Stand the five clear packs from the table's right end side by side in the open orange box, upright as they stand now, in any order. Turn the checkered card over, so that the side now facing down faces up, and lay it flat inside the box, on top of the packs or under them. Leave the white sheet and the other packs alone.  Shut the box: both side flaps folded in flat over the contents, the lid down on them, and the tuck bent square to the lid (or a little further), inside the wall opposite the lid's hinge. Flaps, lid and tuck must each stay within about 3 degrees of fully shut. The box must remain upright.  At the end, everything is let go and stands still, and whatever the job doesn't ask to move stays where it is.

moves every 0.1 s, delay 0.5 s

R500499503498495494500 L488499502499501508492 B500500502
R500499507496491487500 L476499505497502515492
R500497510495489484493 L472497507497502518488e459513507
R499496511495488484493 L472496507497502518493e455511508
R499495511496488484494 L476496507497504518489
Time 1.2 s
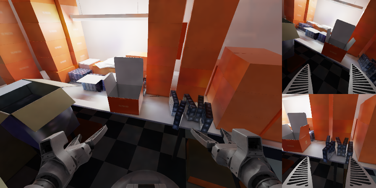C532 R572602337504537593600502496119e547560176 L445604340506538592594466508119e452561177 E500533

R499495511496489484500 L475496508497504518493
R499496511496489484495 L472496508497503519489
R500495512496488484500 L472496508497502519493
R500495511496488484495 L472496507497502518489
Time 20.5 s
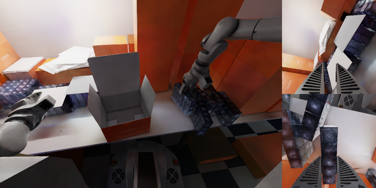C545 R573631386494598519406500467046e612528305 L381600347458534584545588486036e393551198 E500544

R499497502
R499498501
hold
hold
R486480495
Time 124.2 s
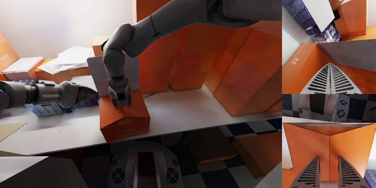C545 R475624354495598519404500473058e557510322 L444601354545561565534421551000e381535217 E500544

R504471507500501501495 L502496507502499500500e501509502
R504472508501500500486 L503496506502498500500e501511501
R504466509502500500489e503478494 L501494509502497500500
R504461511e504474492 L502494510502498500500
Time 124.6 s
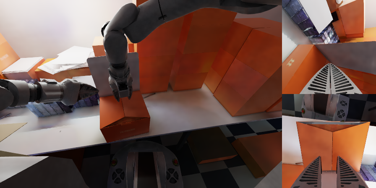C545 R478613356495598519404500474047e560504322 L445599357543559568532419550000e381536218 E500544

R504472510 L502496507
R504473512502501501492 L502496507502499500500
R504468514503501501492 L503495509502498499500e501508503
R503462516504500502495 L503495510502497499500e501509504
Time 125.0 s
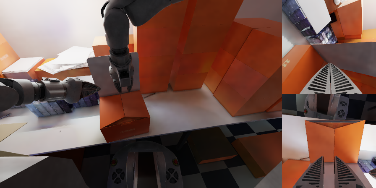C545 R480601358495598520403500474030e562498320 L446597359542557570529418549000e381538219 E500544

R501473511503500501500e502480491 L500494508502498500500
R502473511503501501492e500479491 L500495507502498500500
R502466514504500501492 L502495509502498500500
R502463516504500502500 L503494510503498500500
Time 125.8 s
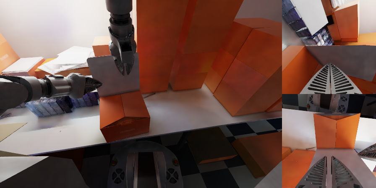C545 R482579367493596526403500474012e564485315 L448594365540554574524416548000e381541222 E500544

R501474513503500501500 L501494507
R496485519503500501495 L501496509502499500500
R493491528503501501495 L500497513502498500500e500506510
R492496533502500500496 L497496514e500507511
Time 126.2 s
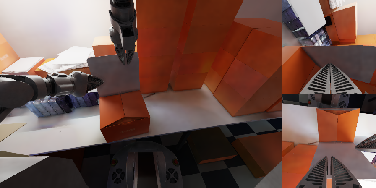C545 R483568373492595531403500474010e564481314 L450593368538552576522415547000e381542224 E500544

R492499529501500500500 L494495514
R493501520e479513503 L495498510
R494508513e487507501 L497499505
R494511509501499500500 L499500502
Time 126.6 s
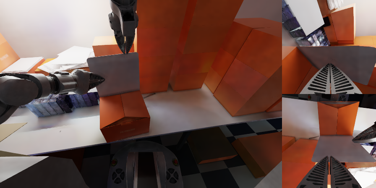C545 R483558380490593535403499474002e562479312 L451592371537550578521414546000e381542227 E500544

R496511506
R500508506 Le502509499
R500507504 Le502510499
R501508502 L499498501
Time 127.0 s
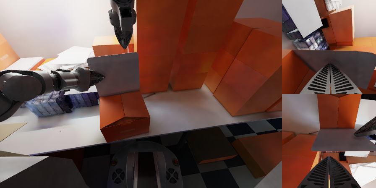C545 R481558391490593537403500475000e553486315 L450591375536550579521413545000e381544230 E500544

R501507501
R502506501
R502505502
R503505502
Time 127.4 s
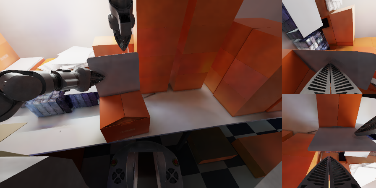C545 R479562393489592537404499474000e551488315 L450591375536550579520413545000e381545230 E500544

R502505502
R502502502 Le502508499
R502500503 Le502507499
R502499503 L500497501
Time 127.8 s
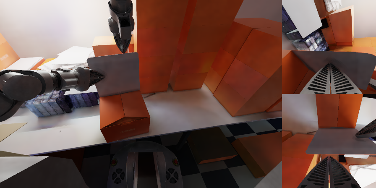C545 R479565392489592537404500473000e552488315 L450591375536549579521413545000e381546230 E500544

R502499503
R502499503
R502498503
R501499502
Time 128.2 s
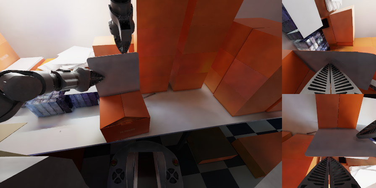C545 R479567392489593536404500473000e553488316 L450591375536550579521413545000e381547230 E500544

R501499502
hold
hold
hold
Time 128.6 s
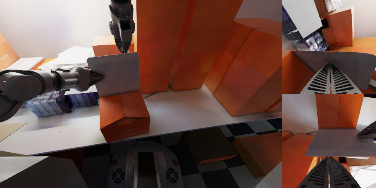C545 R479567392490592537404500474000e553488316 L449591375536550579521413545000e382547230 E500544

hold
R503499492
R505499484501501501500
R505499483
R505500485
R503504487
R502506489
R501507491
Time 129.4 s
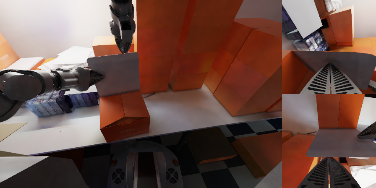C545 R480567391490592537403500474000e555486315 L449591375536550579521413545000e382548230 E500544

R501508493
R501505496
R501505498
R500505498
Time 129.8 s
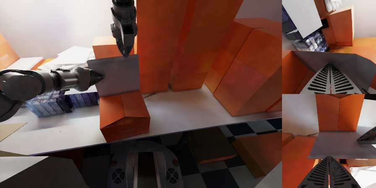C545 R482568386489592538403499475000e561480313 L449591375536550579521413545000e382548230 E500544

R500506497
R500506498
R500506498e502506503
R500507498e502506503
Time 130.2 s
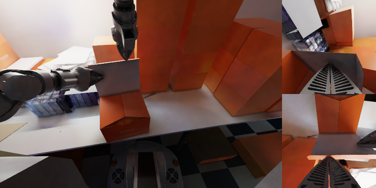C545 R482570384489592538403499475000e562479312 L450591375536550579521413545000e382548230 E500544

R499506497
R498503497
R498503497
R499503496
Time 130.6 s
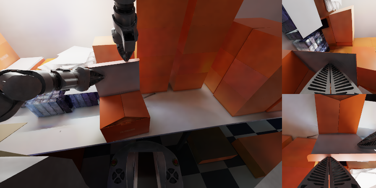C545 R482572384489592538403499475000e563479312 L450591375536550579521413545000e382548230 E500544

R499503496
R498503496
R498503496
R499503496
